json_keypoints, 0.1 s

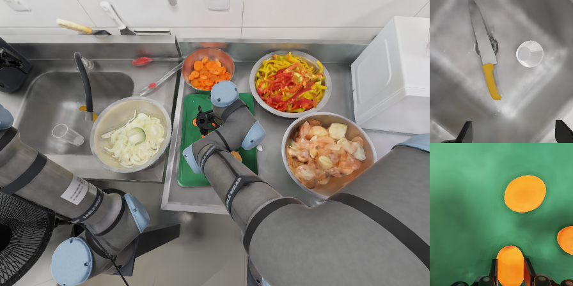R 458 -96 233, 0 0 -100, 97 26 0, 30. L 573 712 408, 0 0 -100, -67 74 0, 88. Camera 152 -118 1020, 32 7 -94, 8 -100 -5
{"right": {"points": [457.8, -95.6, 353.4, 433.7, -102.7, 233.4, 482.2, -89.7, 233.4]}, "left": {"points": [572.8, 712.0, 527.8, 536.7, 751.5, 407.7, 608.7, 671.5, 407.9]}}

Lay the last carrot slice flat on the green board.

{"right": {"points": [457.5, -95.6, 350.9, 447.6, -98.8, 230.8, 467.8, -93.4, 230.9]}, "left": {"points": [572.7, 711.8, 527.7, 536.8, 751.4, 407.5, 608.8, 671.4, 407.8]}}
